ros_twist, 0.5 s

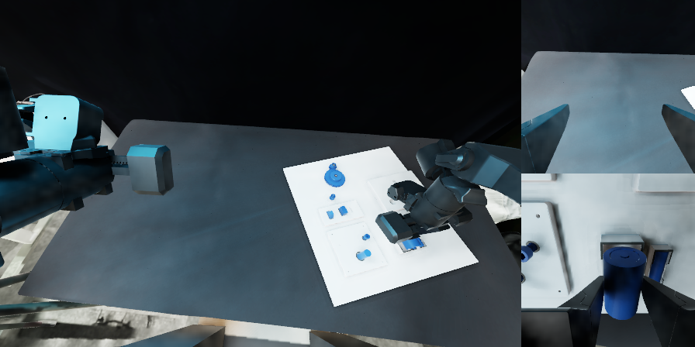R 316 -320 51, -17 -6 -98, 28 -96 1, 30. L 352 243 282, 77 -2 -64, -2 -100 0, 85. Camera 159 27 541, 54 3 -84, 4 -100 0

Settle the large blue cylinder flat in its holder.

right_twist: {linear: {x: 0.000, y: 0.002, z: -0.014}, angular: {x: 0.00, y: 0.00, z: 0.00}}
right_gripper: {position: 0.023}
left_twist: {linear: {x: 0.000, y: 0.000, z: 0.000}, angular: {x: 0.00, y: 0.00, z: 0.00}}
left_gripper: {position: 0.086}
